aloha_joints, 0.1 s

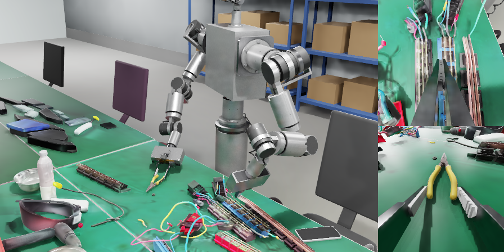R joints 130 -102 -33 26 -85 -22 -12, 383 49 20, 53 69 -48, 79 -62 -1, 46. L joints -71 -75 67 -119 -55 106 87, 199 468 101, 7 -54 -84, -99 -12 0, 0. Camera 859 1738 899, -32 -88 -34, -94 34 0
[-1.243, -1.317, 1.169, -2.072, -0.964, 1.850, 1.511, 0.00, 2.261, -1.785, -0.580, 0.462, -1.490, -0.389, -0.207, 0.59]

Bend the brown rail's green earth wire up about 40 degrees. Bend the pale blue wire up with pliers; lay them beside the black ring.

[-1.243, -1.317, 1.169, -2.072, -0.964, 1.850, 1.511, 0.00, 2.261, -1.807, -0.636, 0.409, -1.524, -0.398, -0.114, 0.02]
